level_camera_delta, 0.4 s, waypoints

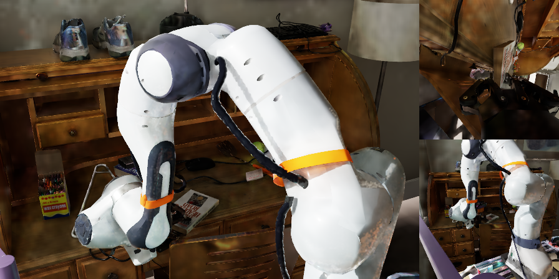R -72 704 923, 58 49 66, 32 -87 37, 37. Camera 715, 0 43 90, 100 0 0

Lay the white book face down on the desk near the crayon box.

R501472499506500493463
